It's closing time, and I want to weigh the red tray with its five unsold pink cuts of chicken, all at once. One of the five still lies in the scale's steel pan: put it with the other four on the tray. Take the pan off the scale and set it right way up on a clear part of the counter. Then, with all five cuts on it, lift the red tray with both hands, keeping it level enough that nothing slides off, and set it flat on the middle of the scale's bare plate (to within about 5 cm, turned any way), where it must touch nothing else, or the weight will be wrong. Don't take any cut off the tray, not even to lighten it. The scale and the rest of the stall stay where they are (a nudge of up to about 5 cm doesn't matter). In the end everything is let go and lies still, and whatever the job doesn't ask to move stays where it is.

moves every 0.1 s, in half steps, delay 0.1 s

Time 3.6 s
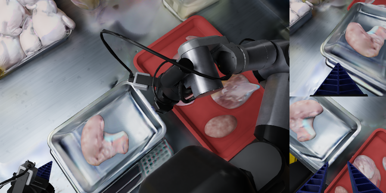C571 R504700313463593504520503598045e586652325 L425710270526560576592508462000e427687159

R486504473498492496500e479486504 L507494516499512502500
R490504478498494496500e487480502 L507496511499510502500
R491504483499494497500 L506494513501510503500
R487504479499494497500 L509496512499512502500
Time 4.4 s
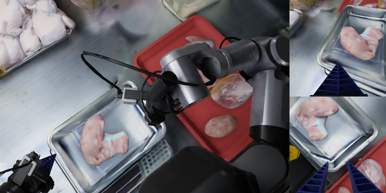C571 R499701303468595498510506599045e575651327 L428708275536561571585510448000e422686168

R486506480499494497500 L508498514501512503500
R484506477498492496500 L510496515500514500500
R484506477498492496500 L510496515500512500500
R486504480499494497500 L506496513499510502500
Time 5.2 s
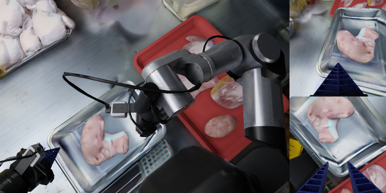C571 R493703295472596493501508600045e565649327 L431707280546562564576511435000e419685177

R489504484498494499500 L506498510502508501500e500512528
R489504487 L507500509499508502500e501512526
R492502490499496497500 L504496509
R491502492 L502498508500504500500
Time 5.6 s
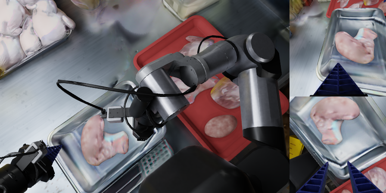C571 R491704292473596491498509600045e562648327 L433707281548562562572512432000e418686182

R492504493499498497500e489488498 L503500506500506500500
R493504491e492486498 L506500506500506500500
R494502494498498499500 L506500506500506500500
R493502491 L506500506
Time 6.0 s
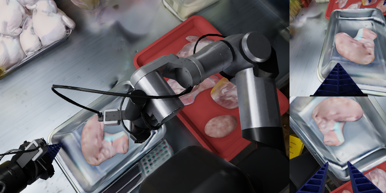C571 R489704291475596490496509600045e559647327 L433707282550562560569512429000e418686184

R493504491498496499500 L503500506500504500500e504512521
R493504491 L504500505500506500500e504512521
R494502494 L502496508
R492502493501498498500 L503496506502504501500
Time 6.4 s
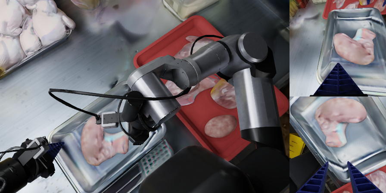C571 R488705289475596489494510599045e557647326 L434707283552562559567512427000e418687187

R492502493 L504500505
R494502494499498497500e492490498 L504500505499506502500
R493502496e494490499 L503502506499506502500
R493502496498498499500 L505500507
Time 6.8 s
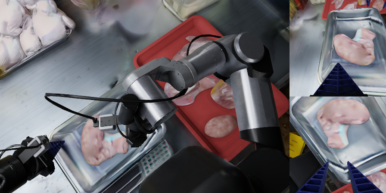C571 R487705288477597489493510599045e555647326 L434707285553563557565513425000e418687189

R496502495 L502500504
L502500501
Le502506508
Le502506508
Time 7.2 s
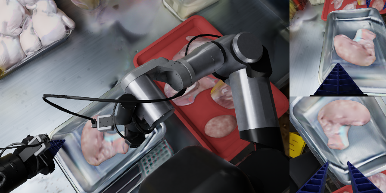C571 R486705288477597488492511599045e554646326 L435707285553563556564513425000e418687190

hold
hold
hold
R501514498503498499500 L502512501498502499500
R501524498 L504522500498504499500
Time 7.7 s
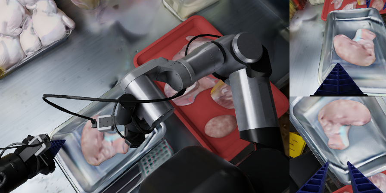C571 R486706288477597488492510599045e554647326 L435707285554563556564513424000e418688191

R504530498504498500500 L507530500496504500500
R504530498 L506532497
R503518495 L504522498
R501518498503498499500 L505522499498502499500
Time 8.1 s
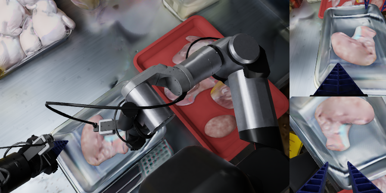C571 R486712287477597490491508599045e554649326 L436712285555564554563511423000e419689191

R500526500504498500500 L506526501
R504530498 L507532500496502500500
R502526497504500500500 L507528500
R501524498 L507526500
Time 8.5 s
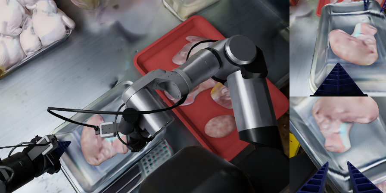C571 R486717287477597493491505599045e553651326 L437717285556564553562510422000e420691191

R502522497 L505524499
R501520498502498501500 L505522499498502499500
R501516498 L505518499
R501514498 L505518499
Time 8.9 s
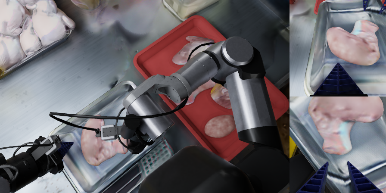C571 R486721287476597494490504599045e553653326 L438721285556564552561510422000e421693191

R500514500 L505516499
R500514500 L505516499
R500514500 L504514500
R498512499 L504514500
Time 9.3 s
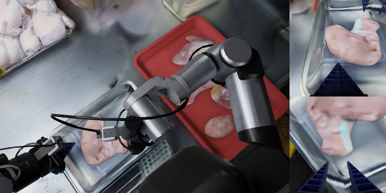C571 R486723287476597494490504599045e553655326 L439723285556564552562509422000e422694191

R500510500 L504512500
R500510500 L504514498
R500510500 L504514498
R498510499 L505514499e509512508
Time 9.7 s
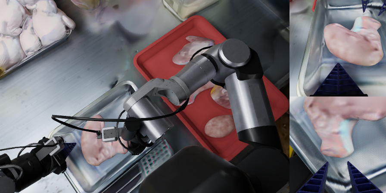C571 R486725286476597494490504599045e553656326 L439725285556565552562509422000e422695191

R498510499 L504512500e508512510
R499510502 L504510500
R499510502 L503510499
R499510502 L503510499498502499500
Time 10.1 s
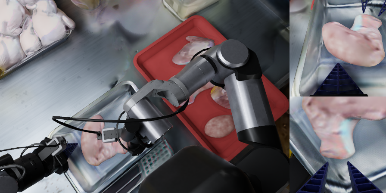C571 R486727286476597494490504599045e552657326 L440727285556565552562509422000e424696191

R500510500503500499500 L503512499
R500506500 L504508500
L503504499
L501504498
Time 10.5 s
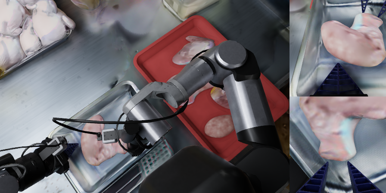C571 R486729286477597494490503599045e551658326 L440728285557565551561509421000e424697191

L501504498
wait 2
R488500500 L512502500
R475500499 L525502501
R481500501 L521500500
R483496502 L518496501
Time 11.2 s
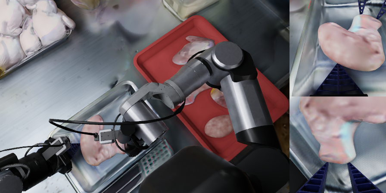C571 R483729286477597495490503599045e549658325 L443729285556565551561509421000e425698191

R478490499 L525490501
R479480500 L522482501
R480472498 L521474500
R479464500499500506500 L518466501
